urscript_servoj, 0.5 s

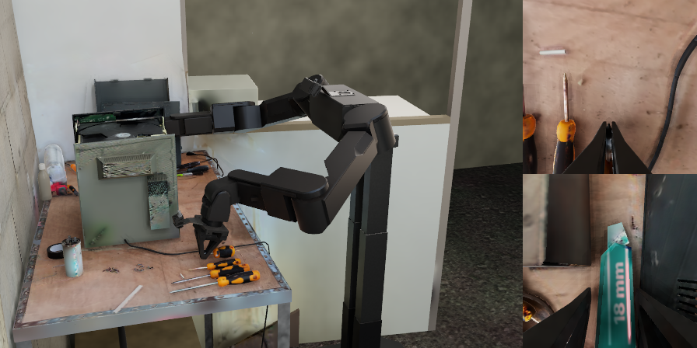R joints -51 55 45 -57 -66 -1 58, 675 -540 17, 50 -6 -87, -12 -99 0, 43. L joints 70 -44 -85 105 85 67 -63, 585 235 24, 26 3 -96, 11 -99 0, 5. Torso joints 20. Base. Camera 846 1683 783, -26 -90 -34, -96 28 0
servoj([-0.8878, 0.9529, 0.7794, -0.9956, -1.1478, -0.0229, 1.0080]) # right
rq_move(146) # right
servoj([1.2279, -0.7625, -1.4858, 1.8241, 1.4885, 1.1644, -1.0921]) # left
rq_move(242) # left
set_torso([0.020])
set_base([0.000, 0.000, 0.0000])

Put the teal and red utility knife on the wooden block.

servoj([-0.8886, 0.9529, 0.7798, -0.9926, -1.1476, -0.0196, 1.0070]) # right
rq_move(255) # right
servoj([1.2148, -0.7549, -1.4843, 1.8199, 1.4832, 1.1590, -1.0907]) # left
rq_move(203) # left
set_base([0.000, 0.000, 0.0001])
